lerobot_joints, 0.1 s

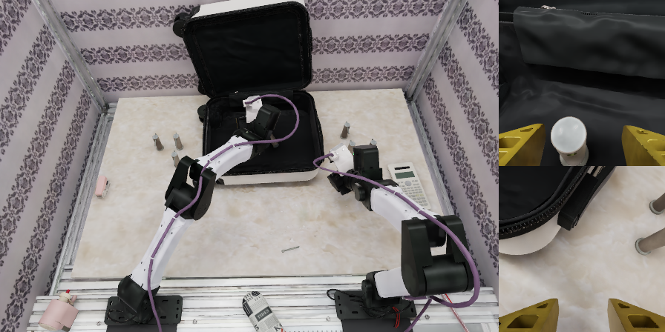R joints 4 80 38 -4 -7 -26, 359 -258 85, 67 16 -73, 45 -87 22, 31. L joints -33 150 125 -13 -39 -27, 592 4 75, 86 16 -48, 18 -98 0, 50. Camera -174 -15 977, 54 3 -84, -2 -100 -4
{"right_j1.pos": 3.7, "right_j2.pos": 79.8, "right_j3.pos": 37.9, "right_j4.pos": -4.3, "right_j5.pos": -6.7, "right_j6.pos": -25.6, "right_grip.pos": 34, "left_j1.pos": -33.0, "left_j2.pos": 150.1, "left_j3.pos": 125.3, "left_j4.pos": -13.3, "left_j5.pos": -39.2, "left_j6.pos": -27.0, "left_grip.pos": 54}

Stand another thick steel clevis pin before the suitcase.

{"right_j1.pos": 8.9, "right_j2.pos": 74.3, "right_j3.pos": 40.0, "right_j4.pos": -17.1, "right_j5.pos": -5.7, "right_j6.pos": -33.7, "right_grip.pos": 33, "left_j1.pos": -32.6, "left_j2.pos": 150.2, "left_j3.pos": 123.6, "left_j4.pos": -12.1, "left_j5.pos": -39.1, "left_j6.pos": -27.0, "left_grip.pos": 55}
